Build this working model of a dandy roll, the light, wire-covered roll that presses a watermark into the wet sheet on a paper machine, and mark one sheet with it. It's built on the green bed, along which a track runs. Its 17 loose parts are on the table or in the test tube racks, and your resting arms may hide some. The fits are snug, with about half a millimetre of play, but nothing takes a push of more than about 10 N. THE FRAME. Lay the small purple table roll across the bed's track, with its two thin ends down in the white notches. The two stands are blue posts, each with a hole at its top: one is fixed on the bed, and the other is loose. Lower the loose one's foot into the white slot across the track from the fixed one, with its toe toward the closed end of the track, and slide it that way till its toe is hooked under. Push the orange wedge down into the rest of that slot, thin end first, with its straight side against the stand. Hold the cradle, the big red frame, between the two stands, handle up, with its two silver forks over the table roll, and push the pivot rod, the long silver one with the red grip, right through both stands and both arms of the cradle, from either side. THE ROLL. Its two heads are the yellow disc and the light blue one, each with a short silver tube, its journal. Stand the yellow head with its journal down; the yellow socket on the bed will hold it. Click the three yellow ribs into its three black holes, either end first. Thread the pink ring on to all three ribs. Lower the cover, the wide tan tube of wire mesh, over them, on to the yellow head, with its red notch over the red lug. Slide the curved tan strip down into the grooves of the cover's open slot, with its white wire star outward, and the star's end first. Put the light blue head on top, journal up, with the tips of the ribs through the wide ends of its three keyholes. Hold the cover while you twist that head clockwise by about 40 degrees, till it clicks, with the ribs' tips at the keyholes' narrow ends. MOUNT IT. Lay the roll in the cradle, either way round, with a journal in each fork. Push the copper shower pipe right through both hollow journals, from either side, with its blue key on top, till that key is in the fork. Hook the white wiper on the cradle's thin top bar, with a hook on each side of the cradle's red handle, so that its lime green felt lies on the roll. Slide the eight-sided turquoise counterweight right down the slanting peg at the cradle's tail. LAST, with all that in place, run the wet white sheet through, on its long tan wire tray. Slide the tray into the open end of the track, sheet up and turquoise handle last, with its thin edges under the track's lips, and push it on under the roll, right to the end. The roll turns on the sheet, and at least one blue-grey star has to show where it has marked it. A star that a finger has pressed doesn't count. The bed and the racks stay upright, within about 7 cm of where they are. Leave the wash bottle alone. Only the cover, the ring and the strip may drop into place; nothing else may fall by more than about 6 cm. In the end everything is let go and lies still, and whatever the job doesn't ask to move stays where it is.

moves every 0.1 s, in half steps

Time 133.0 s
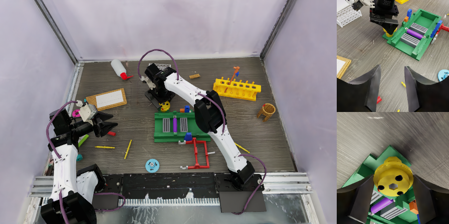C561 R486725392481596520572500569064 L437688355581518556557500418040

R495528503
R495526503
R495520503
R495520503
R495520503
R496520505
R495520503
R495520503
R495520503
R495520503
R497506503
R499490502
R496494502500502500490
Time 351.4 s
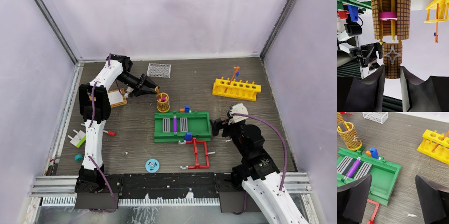C561 R546688354466518592594499535075 L480696394582550473533498594025

L498504499
L498506499
L500506497
L500506497
L501506498
L500506497
L500506497
L501506498
L501506498
L501504498
L501504498
L501504498
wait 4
L500506500497500497490
L503508500494498498490
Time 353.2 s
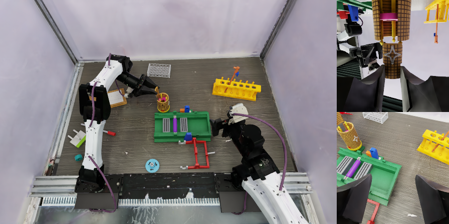C561 R546688354466518592594499535075 L480697394582550472533499594025

L503514500494498498490
L502516501493498497490
L502514504
L502516507496500499490
L502516507
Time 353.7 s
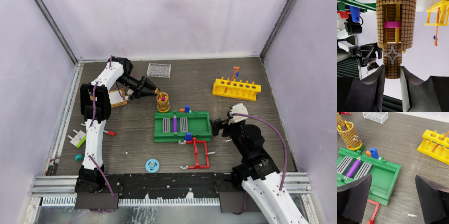C561 R546688354466518592594499535075 L480700394582549470532503595025

L502512507
L501500506
L502494504
L502494504
L502492504
L502492504
L502494504
L502494504
L502494504
L502494504
L502494504
L502494504
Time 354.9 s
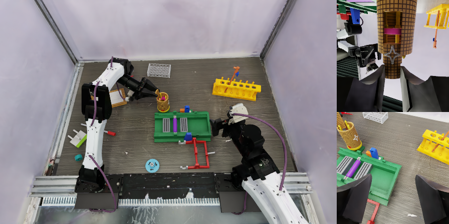C561 R546688354466518592594499535075 L480702394582548470532504595025

L500494503
L500494503
L500496500
hold
hold
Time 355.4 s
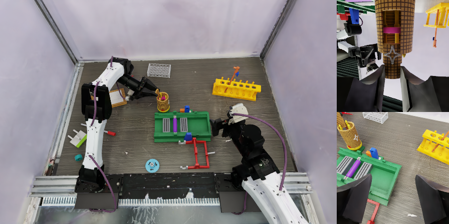C561 R546688354466518592594499535075 L481701394582548470532503595025

hold
L500488500
L500478500
L500470500
L500466497500498500490
L498466493
L496462492497498500490
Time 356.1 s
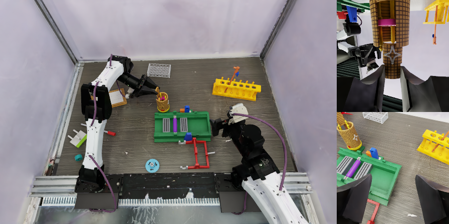C561 R546688354466518592594499535075 L481699395583549472532500595025

L496462492
L498464493
L495470493497486500490
L494472495497474500490
L491472495498462499490
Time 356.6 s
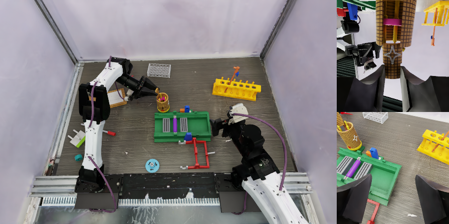C561 R546688354466518592594499535075 L480699393583549474527505596025

L491466511507454498490
L494470523510464498490
L499480530508476496490
L502494530505488497490
L499508517500492497490
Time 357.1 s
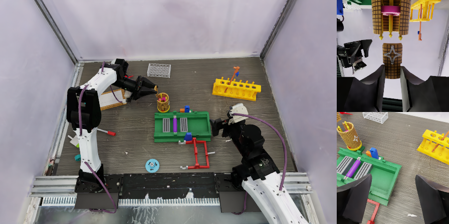C561 R546688354466518592594499535075 L480695394586549489512502599025

L498512506
L497516503494496501490
L497514500494498501490
L497510500
L497510500
L497510500
L497510500
L497510500
L497510500
L497510500
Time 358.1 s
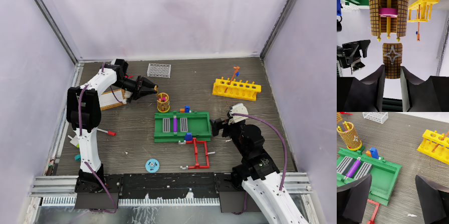C561 R546688354466518592594499535075 L480695395587549490511502599025

L498510499
L498508499
L500506497
hold
hold
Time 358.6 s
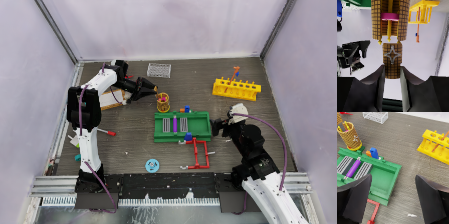C561 R546688354466518592594499535075 L479697394586549489510504599025

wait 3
L501498498503502500490
L504498495506502502490
L505498494507504503490
L506498492509506505490
L508496491511506506490
L506496489513506506490
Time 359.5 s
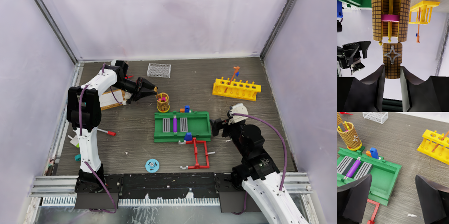C561 R546688354466518592594499535075 L479697394586549489511504599025

L506496492512506507490
L506496492512506507490
L506494492512506507490
L506494492512506507490
L505494494511504506490
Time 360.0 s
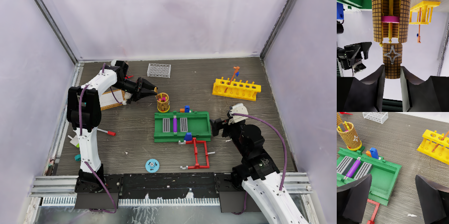C561 R546688354466518592594499535075 L479698394586550489512502599025

L507492495511504506490
L505488497507502503490
L504486498506502502490
L501484498
L500482500
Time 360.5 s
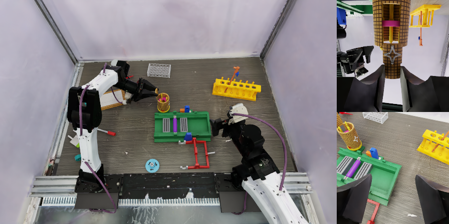C561 R546688354466518592594499535075 L480699393584553489513500599025

L502484501
L502488501
L500494500
hold
hold
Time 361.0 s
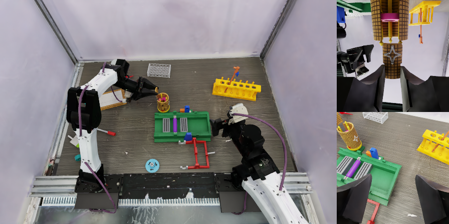C561 R546688354466518592594499535075 L480697393584553490514498599025

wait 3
L501502498
L501502496
L501502496
L501502496
L501502496
L501502496
L501504496
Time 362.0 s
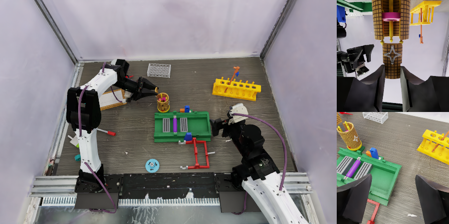C561 R546688354466518592594499535075 L480697393584553489514498599025

L501504496
L503504497
hold
hold
hold
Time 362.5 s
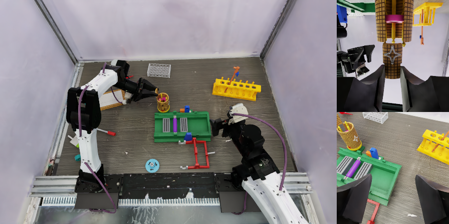C561 R546688354466518592594499535075 L480697392584553489514499599025

hold
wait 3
L499502502
L500506503498502499490
L500512503496502499490
L500518503
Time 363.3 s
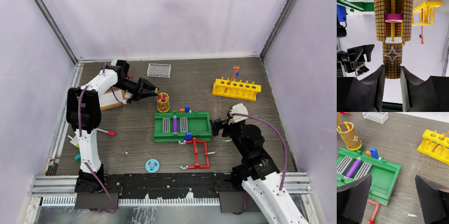C561 R546688354466518592594499535075 L481697392584552489514499599025

L501524506494500501490
L501528506494500501490
L501530506493500502490
L499530504493502502490
L499530504493502502490
L499530504493500502490
L501528506493500502490
L501530506493500502490
L499528504493500502490
L499522504
L499508504
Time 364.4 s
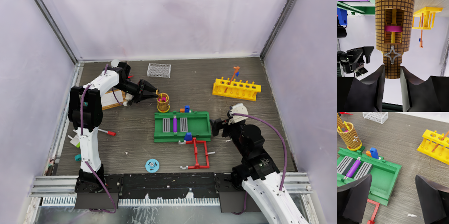C561 R546688354466518592594499535075 L481701393584552487514503599025

L499496504
L499494504
L499494504
L499496502
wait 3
L500504500
L500510500499502502490
L500512500
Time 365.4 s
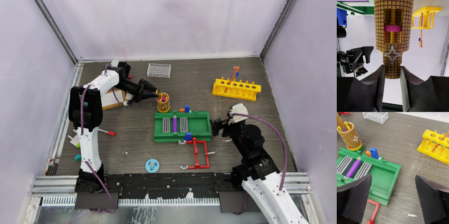C561 R546688354466518592594499535075 L481701393584552487514502599025

L498516499
L498524499494502501490
L498526499493500502490
L498524499493500502490
L498516496
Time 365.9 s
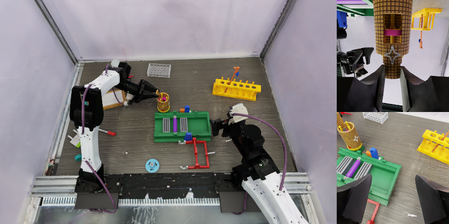C561 R546688354466518592594499535075 L481702393584552486514503599025

L498512496
L498512496
L498512496
L498512496
L500512497
L500512497
L498510496
L498506496
L500504497
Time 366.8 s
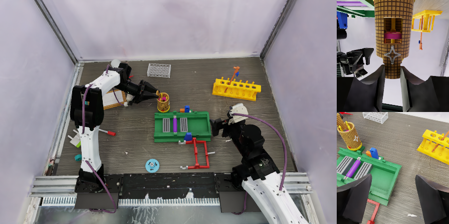C561 R546688354466518592594499535075 L481704393584552486514504599025

L498502499
L498502499500500500516
L498500499500500500516
L498500499500500500514
hold
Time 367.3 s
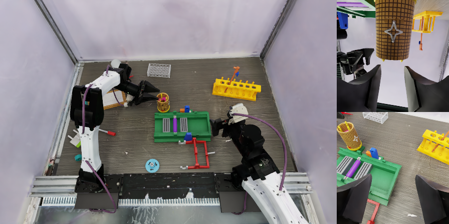C561 R546688354466518592594499535075 L481704393584552485514505599039

hold
hold
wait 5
L483482505507498498500
L468468508513496497500
L446456503516496503500
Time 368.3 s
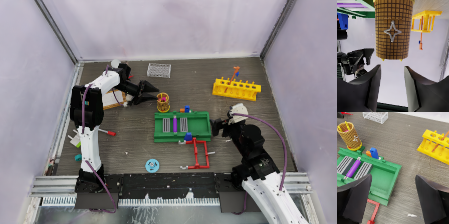C561 R546688354466518592594499535075 L479704394584552486514503599039

L429444499519496508500
L425450481522498523500
L431462467524502537500
L438484452523504547500
L438504447518504554500
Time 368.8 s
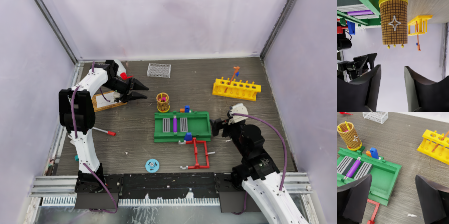C561 R546688354466518592594499535075 L467699391576565494513494599039

L433522446516504557500
L431528449516504559500
L425530452516504559500
L421528451518504561500
L417526453518504561500
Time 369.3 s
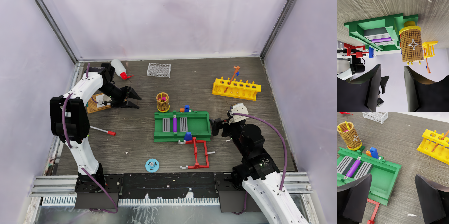C561 R546688354466518592594499535075 L456705381552586497519493598039

L413526452518504561500
L410526453516506562500
L408526454516506562500
L406526454515506564500
L403526455514506563500
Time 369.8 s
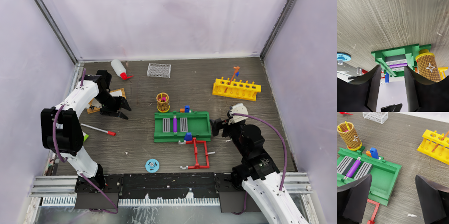C561 R546688354466518592594499535075 L443711370522598500524495597039

L402526456514506563500
L407524463515508558500
L424516477515506548500
L436512487514506543500
L444512496514506537500
